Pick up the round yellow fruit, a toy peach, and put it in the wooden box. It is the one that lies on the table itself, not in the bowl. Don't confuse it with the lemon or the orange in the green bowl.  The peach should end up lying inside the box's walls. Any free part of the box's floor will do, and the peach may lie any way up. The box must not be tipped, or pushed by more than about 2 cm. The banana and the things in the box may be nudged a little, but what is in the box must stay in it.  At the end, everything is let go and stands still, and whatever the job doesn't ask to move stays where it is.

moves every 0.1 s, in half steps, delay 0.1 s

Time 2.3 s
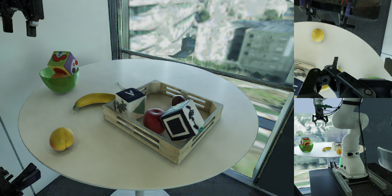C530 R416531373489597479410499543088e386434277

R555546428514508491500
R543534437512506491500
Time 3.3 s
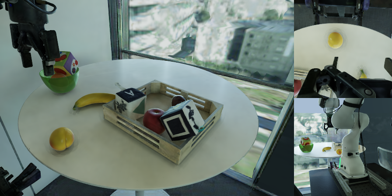C530 R433549355495600492417500555088e381435265

R536548450512506491500
R532550454512504491500
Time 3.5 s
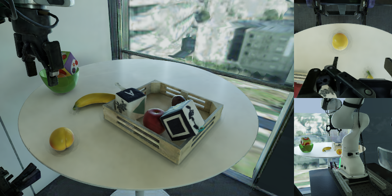C530 R436553352496600494418500557088e381435264

R531552456509504492500
R529548459508504493500
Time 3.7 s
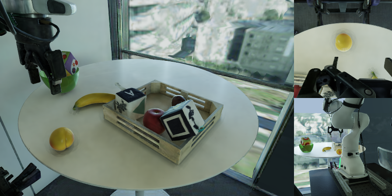C530 R438557349497600497419500559088e380435263

R522530471506502495500
R517526481505500496500
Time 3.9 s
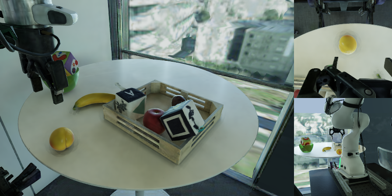C530 R439561346498600498420499560088e381435263

R513524487
R513526490
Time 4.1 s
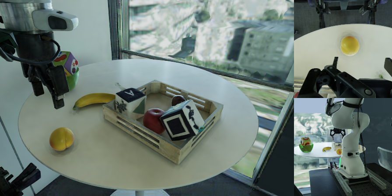C530 R440562346498600499420499560088e381435263

R512526491
R512526491501498496500
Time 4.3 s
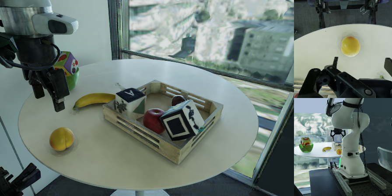C530 R440564345498600499420499560088e381435264

R512524491
R512524491
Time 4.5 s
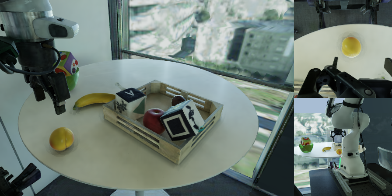C530 R440566345499600500420499560088e382435265

R510522493
R512516494
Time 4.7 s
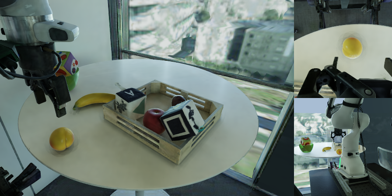C530 R440567344499600500420500560088e383435266

R511510496
R511506496
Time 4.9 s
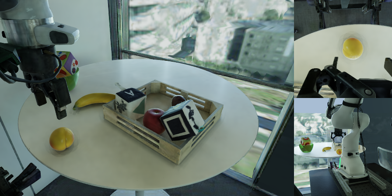C530 R441568344499600499420500560088e383434267

R508502496
R508502496
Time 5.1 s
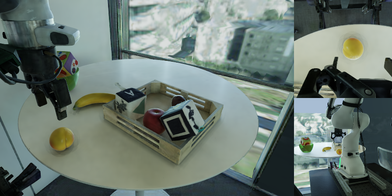C530 R441568344499600499420500560088e383434267

R508502496
R505502496
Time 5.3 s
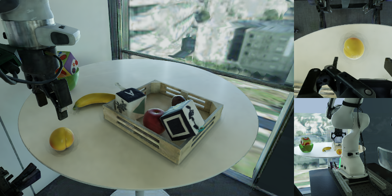C530 R442568344500600500420500560088e383434267

hold
hold
